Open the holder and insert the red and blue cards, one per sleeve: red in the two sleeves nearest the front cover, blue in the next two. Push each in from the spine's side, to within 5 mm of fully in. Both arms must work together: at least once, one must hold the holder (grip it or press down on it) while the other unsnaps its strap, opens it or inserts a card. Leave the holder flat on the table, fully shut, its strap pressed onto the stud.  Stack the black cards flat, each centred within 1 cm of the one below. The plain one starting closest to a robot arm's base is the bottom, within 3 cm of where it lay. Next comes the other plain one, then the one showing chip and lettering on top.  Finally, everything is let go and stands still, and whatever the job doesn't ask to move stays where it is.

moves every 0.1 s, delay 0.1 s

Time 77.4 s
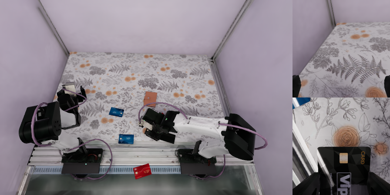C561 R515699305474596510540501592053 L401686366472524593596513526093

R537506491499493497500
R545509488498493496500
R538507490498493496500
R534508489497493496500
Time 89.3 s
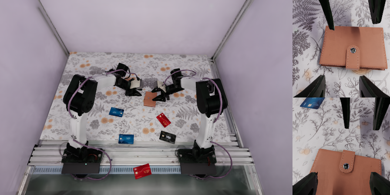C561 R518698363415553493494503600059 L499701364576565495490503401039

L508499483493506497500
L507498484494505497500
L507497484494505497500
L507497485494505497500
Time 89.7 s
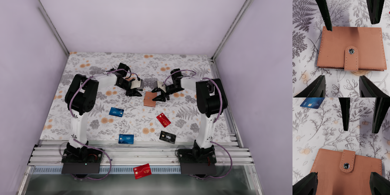C561 R518699363416553493494503600059 L499701364576565492489502401039

L507498486495505497500
L505498491496503498500
L502500495498502498500
hold
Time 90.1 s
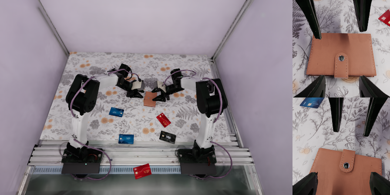C561 R518699363416553493494503600059 L501700360577563486484498401039

hold
L499500502
L498500502
L499500502
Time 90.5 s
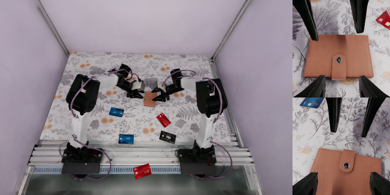C561 R518699363416553493494503600059 L501700360577562485483497401039

hold
L508505501500499501495
L515510502500499501495
L515510502
L517511503
L516508505
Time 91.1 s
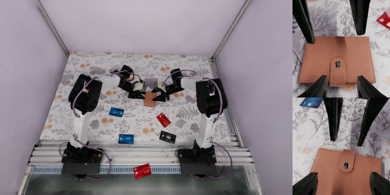C561 R518699363416553493494503600059 L504703359577562483482496402034

L515507507502498501500
L514506508502498501500
L509505507502498501500
L506506506502497501500
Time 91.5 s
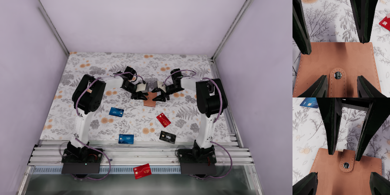C561 R518699363416553493494503600059 L508705359577561483481496402034

L504507506502497501500
L503507505502497502500
L503511503501498502500
L503513502501498502500
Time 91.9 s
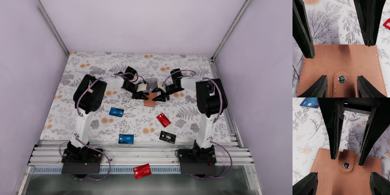C561 R518699363416553493494503600059 L509705360578561484481497402034

L503512502501498502500
L502509502501497502500
L501506502501497503500
L500506502501497503500
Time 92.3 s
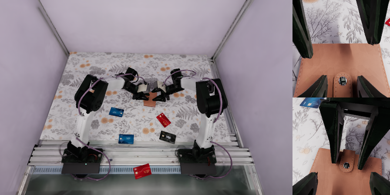C561 R518699363416553493494503600059 L510707360578560484481498402034

L499506501500497503500
L499506501500498503495
L499506501500498503495
L499505500500499502495
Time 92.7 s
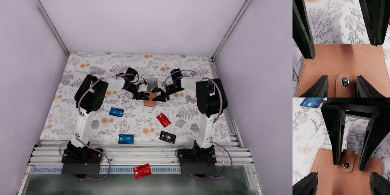C561 R518699363416553493494503600059 L510707360578561485482498402032

L499504499500499501495
L499504499500499501495
L499504499500499501495
L498503499500499502495
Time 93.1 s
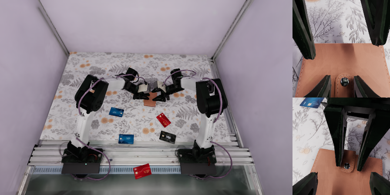C561 R518699363416553493494503600059 L511708360578561485483498401026

L498503499500499502495
L498503499500499502495
L497503500500499502495
L498503500500499503495
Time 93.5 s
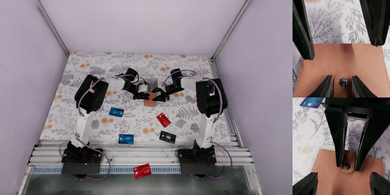C561 R518699363416553493494503600059 L511708360578560485483498402023

L498503500500499503495
L497503501500499503495
L498503500500499502495
L498503500500499502495
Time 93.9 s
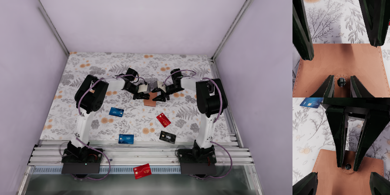C561 R518699363416553493494503600059 L511708360578560485483498402020

L498503500500499502508
L498503500
L498503500
L498503500
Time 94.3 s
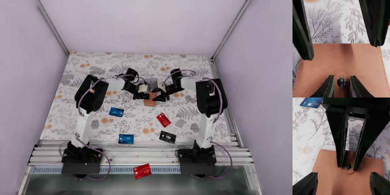C561 R518699363416553493494503600059 L511708360578560485483498402019

L498503500
L498503500
L498503500
L498503500
L498503500
L498503500
L498503500
L498503500
L498503500
L498503500
R496501501500500503500 L492502500500493502500
R491503502500499507500 L487502499499488501500
R487504503499499509500 L482502498499482501500
R484505504499499512500 L478501499498479502500
R480512501497499512500 L482501500497484502500
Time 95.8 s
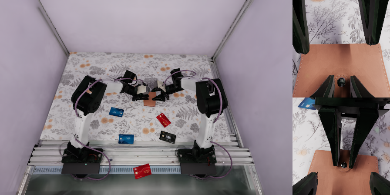C561 R517698364414551495494501600059 L509708359580559494492501400019

R478519498496499511500 L488501502497490502500
R477520495496498509500 L493501503497494502500
R479515496497498508500 L493501502497496502500
R484513498498498506500 L493501502497497502500
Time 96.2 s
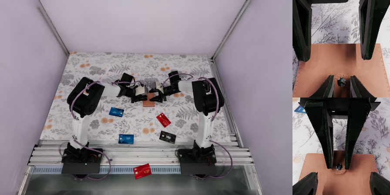C561 R513702364411545495495501600059 L508708358580559500501500400019

R489513499498499505500 L493501502498497502500
R492515498497499504500 L493501501498497502500
R493517496496498503500 L493501501498497502500
R493517495496498503500 L494501501498498502500
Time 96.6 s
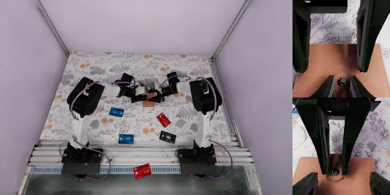C561 R511704365410544496495500600059 L508708358580560501502499400019

R492517495497498503500 L495501501
R492513495497498503500 L496501501
R493512495497498503500 L496500501
R494512494497498502500 L496501501
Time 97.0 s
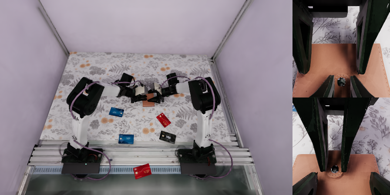C561 R511706365410543496495500600059 L507708358580560501503499400019

R494512494497498502500 L498500501
R495512493497498502500
R495512493496498502500
R496512493496498501500
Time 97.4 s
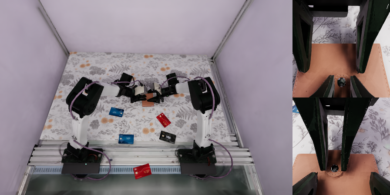C561 R510706365409541495495500600059 L506708359579561502503498400019

R497512494496499499500
R499512495497500497500
R500511496497500496500
R500511496498500496500
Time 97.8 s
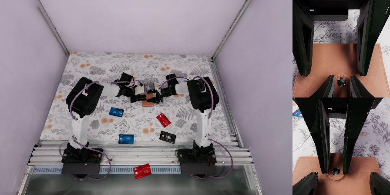C561 R510706365407537494493501600058 L506708359579561501503498400019

R500510496498500496500
R500510497499500496500
R500510496498500496500
R500510496498500496500
R500510496498500496500
R500510496498500496500
R500510496498500496500
R500510497499500496500
R500510497499500496500
R500510497499500495500 L499496500500500494500
R500510496498500495500 L498491500501500489500
R501510496498500495500 L496486500501500484500
R501510498499501496500 L496481500502500480500
R502510498499501495500 L499482500501500483500
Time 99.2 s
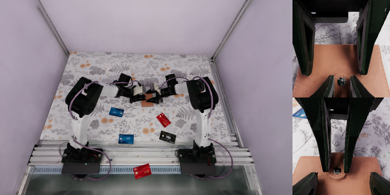C561 R509706364407537493492501600058 L505707358583556501503498400019

R504510499499501495500 L501483501502500487500
R505509499499502496500 L504484502502501491500
R505509500499502496500 L505484502502501492500
R505509500499502496500 L505485502502501493500
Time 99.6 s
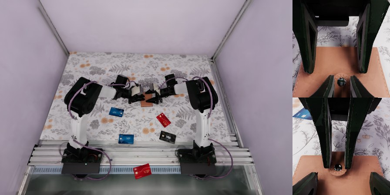C561 R508706364407536492492501600058 L504707358586551502505497400019

R505509500499502496500 L505485502502501493500
R505509500499502496500 L505485502503502493500
R505509500499502496500 L505485502503502494500
R505508500499502496500 L505486502504502494500
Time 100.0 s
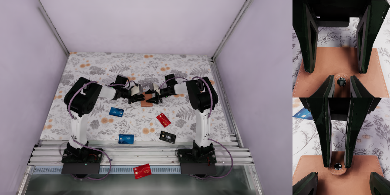C561 R508706364407536492492501600058 L504706358587549502506495400019

R505509500499502496500 L505487502504502495500
R505509500499502496500 L505488502505502496500
R505509500499502496500 L506488502505503497500
R505509500499502496500 L506489502505502497500
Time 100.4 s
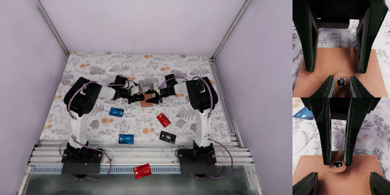C561 R508706364407536492492501600058 L503706358588548502506493400019

R505509500499502496500 L506489502505502497500
R505509500499502496500 L506490502505502497500
R505509500499502496500 L505490502505502497500
R505509500499502496500 L505490502505502497500
R505509500499502496500 L505490503505502497500
R505509500499502496500 L505490502505502498500
R505509500499502496500 L505491502504502498500
R505509500499502496500 L504491503504502498500
R505509500499502496500 L503491503504501498500
R505509500499502496500 L503492503504501498500
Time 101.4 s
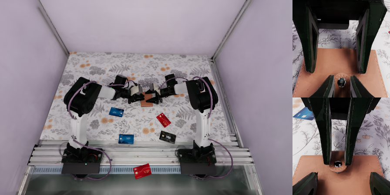C561 R508706364407536492492501600058 L503706358588547502505494400019

R505509500499502496500 L503493503503501498500
R504509499499502495500 L503493503503501499500
R504510499499502495500 L502494503
R504510499499502495500 L502495503
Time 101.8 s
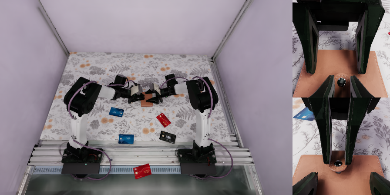C561 R508706364407536492492501600058 L504705358589546502504496400019

R504510499499502495500 L502495503
R504510499499502495500 L502495503
R504510499499502495500 L502496503
R504510499499502495500 L501496502
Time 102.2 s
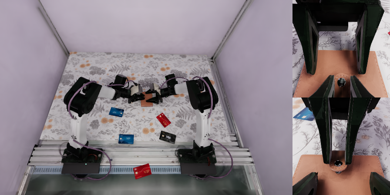C561 R509705364407536492492501600058 L504705358589546502504497400019

R503510499499501495500 L501497502
R503511499499501495500 L501498502
R503511499499501495500 L501498502
R503511499499502495500 L500498502
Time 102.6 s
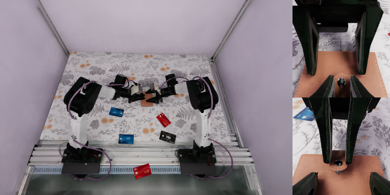C561 R509705364407535492492501600058 L504704359589545502503497400019

R503511498499502495500 L500498502
R503511498499502495500 L500499501
R503511499499502495500 L500499502
R503511498499502495500 L500499501
R503511498499502495500 L500499501
R503511499499502495500 L499500501
R503511499499502495500 L497502501500499502500
R503511498499502495500 L493501501500499500500
R503511498499502495500 L490500501500499498500
R503511498499502495500 L490500500
R503511498499502495500 L488500499500499497500
R503511498499502495500 L486502499500499497500
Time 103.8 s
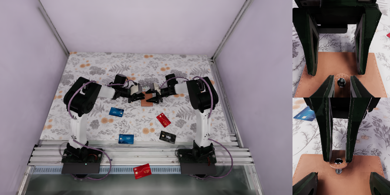C561 R509705364407535492492501600058 L504704359590544501503497400019

R503511498499502495500 L484504498500498497500
R503512498499502495500 L485506498500497498500
R503512498499502495500 L484510498500497500500
R503512498499502495500 L483512498499496502500
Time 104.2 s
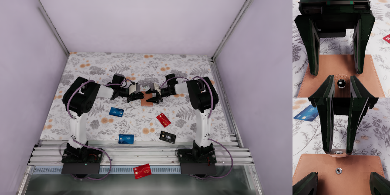C561 R509705364407535492492501600058 L502702359592539500500498400019

R503512498499502495500 L484513498498496503500
R503512498499502495500 L485515498498496504500
R503512498499502495500 L486515498497496504500
R503512498499501494500 L487516498497495504500
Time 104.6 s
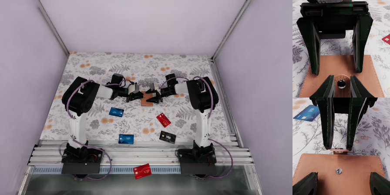C561 R509705365407535492492501600058 L501701359593537500500500400019

R503512498499501494500 L487516498497495504500
R503512498499501494500 L487516498497495505500
R503512498498502495500 L488516498496496505500
R503512497498502495500 L490517497495496505500
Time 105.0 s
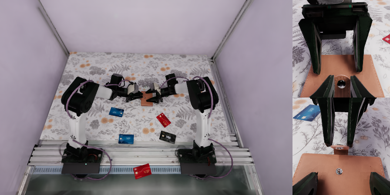C561 R509705365407535492492500600058 L500700359593536501500502400020

R503512497499502495500 L492518497495496505500
R503512497498501495500 L493517497494497505500
R503511498498501496500 L495514497494498504500
R504509498498501496500 L497512497495499503500
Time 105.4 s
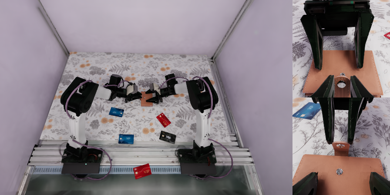C561 R508706365407537492492500600058 L499702359593537503502502400019

R504509498498501497500 L497511497495499503500
R504509498498501497500 L497511497495499503500
R504509498498501497500 L497511497495499503500
R504509498498501497500 L497510497495499503500
R504509498498501497500 L497510497495499503500
R504509498498501497500 L497510497495499503500
R504509498498501497500 L497510497495499503500
R504509498498501497500 L498510497496499502500
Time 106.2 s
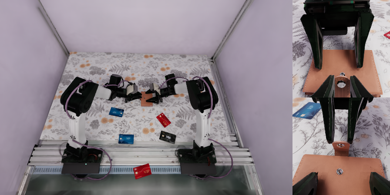C561 R508706365407537492492500600058 L499702359593538503502502400019

R504509498498501497500 L498509497496499502500
R504509498498501497500 L498509497496499502500
R504509498498501497500 L498509497496499502500
R504509498498501497500 L498508497497499501500
R504509498498501497500 L498508497497499501500
R504509498498501497500 L498508497497499501500
R504509498498501497500 L498508498497499501500
R504509498498501497500 L498507498497499501500
R504509498498501497500 L498507497497499501500
R504509498498501497500 L498507497
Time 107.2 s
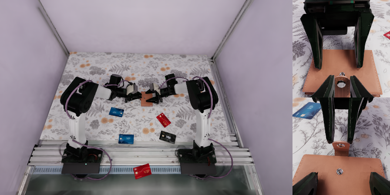C561 R508706365407537492492500600058 L499702359592538502502501400019

R504509498498501497500 L498507498
R504509498498501497500 L499507497
R504509498498501497500 L499507498
R504509498498501497500 L499507498
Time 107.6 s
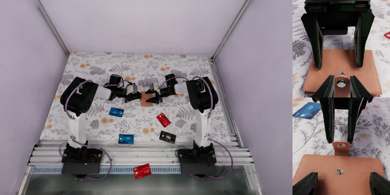C561 R508706365407537492492500600058 L499702359593538503503500400019

R504509498498501497500 L499507498
R504509498498501497500 L489507497498501506514
R504509498498501497500 L480507497498502510500
R502502497498503496500 L473503496499505512496
R501495497498504495500 L478486499506510508492
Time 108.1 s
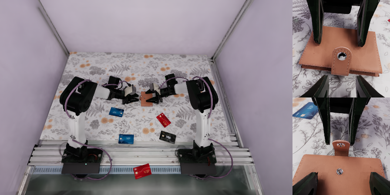C561 R508706365407537492492500600058 L492709358587549503508491401030

R500488496498505494500 L494473501504507502493
R498482496499506493500 L503472497497500500500
R505482496499504493507 L510472497492494498500
R513483497499503494507 L513471498490490496500
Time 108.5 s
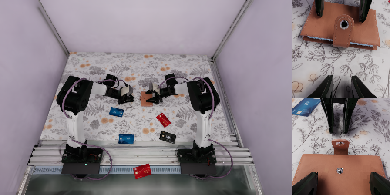C561 R509706364410543496496501600059 L486710358583556500509486401022

R520483500499501495505 L516471498488488496500
R525483502500501496500 L517472498487487495500
R528483503500501496500 L519472499487487495500
R532483505500502495500 L520472499486487495500
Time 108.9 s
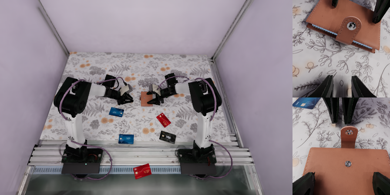C561 R511706362413550494494502600065 L486709357581559502526469408022

R533482506500503495500 L521473498486487495500
R534482508500504494500 L521473498486487495500
R527482509501504496500 L521473496486487494500
R520482510501504498500 L521473496486487494500
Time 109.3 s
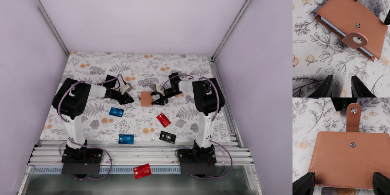C561 R518706361416554492493504600065 L487708356578562505542453422022

R512481510502504500500 L522473496486487494500
R506479511503503501500 L522473496486487494500
R501478513505502505500 L522473496486487494500
R499479516507502507500 L522473495485487494500
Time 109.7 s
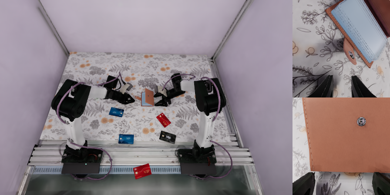C561 R522709359421560491496509599065 L488708356576565507556441441022

R497482516507502507500 L522472495485487494500
R497485516507502507500 L522472494485487494500
R496488515507502507500 L522472493485488494500
R496492514507502507500 L522472494485488493500
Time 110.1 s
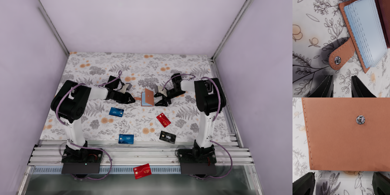C561 R522709360421560491496509600065 L489707356573568508566433465022

R495494513506502507500 L522471494485488493500
R494495512505501507500 L523471495485487493500
R492496512504501506500 L525474497491492493500
R492498512504502506500 L527476499497497493500
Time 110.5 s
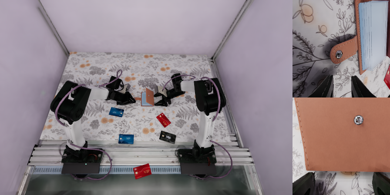C561 R522709360420560493496507600065 L490707355571570508570430490022

R493497512504502506500 L529479501502502493500
R494497510503502505500 L530481501504504493500
R495497508502502504500 L529482501506506493500
R496497507502502504500 L528484502506506492500
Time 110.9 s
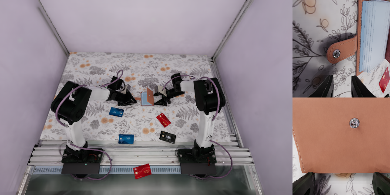C561 R522709362419558494496504600065 L491707355570571508571430499021

R496497506501502504500 L528487503507506492500
R496497505501501503500 L527487503507507492500
R497497504 L527489502507507493500
R498497503 L527492501506507493500
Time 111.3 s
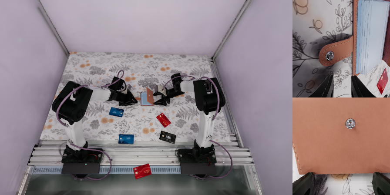C561 R521709363418557496498504600065 L493707355571570508570429499021

R499497502 L526492501506507494500
R499497502 L524492500506507494500
R499497502 L522492499505506495500
R499498502 L520492499505506496500
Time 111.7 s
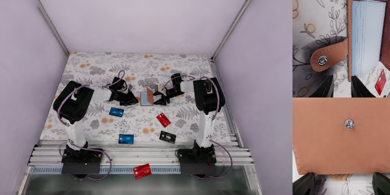C561 R521709363418556496498504600065 L494707356572568509569427498021

R499497502 L520492498505506496500
R499497501 L520492498505506496500
R499498501 L520492498505506496500
R499498501 L520492498505506496500
R499498501 L520492498505506496500
R499498501 L519492498505506496500
R499498501 L517492498504506496500
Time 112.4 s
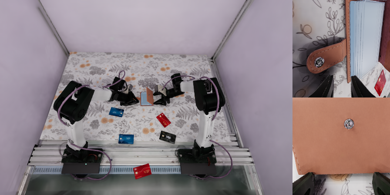C561 R521709363418556496498504600065 L496707355573568509568427497021

R499498501 L512492500503504496500
R499498501 L508493501502503497500
R499498501 L508493501502503497500
R499498501 L508493501502503497500
R499498501 L508493501502503497500
R499498501 L508493501502503497500
R500498501 L507493501502503497500
R499498501 L507493501502503497500
R499498501 L507493501502503497500
R500498501 L508493501502503497500
L508493501502503497500
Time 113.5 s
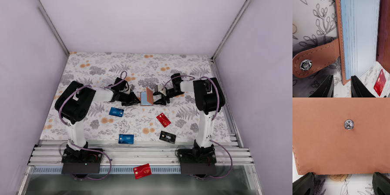C561 R521709363418556496498503600065 L497707355573568509568427495021

L507493501502503497500
L507493501502503497500
L507493501502503497500
L507494503502502497500
L507496505502501497500
L507496504502501497500
L507495504502501497500
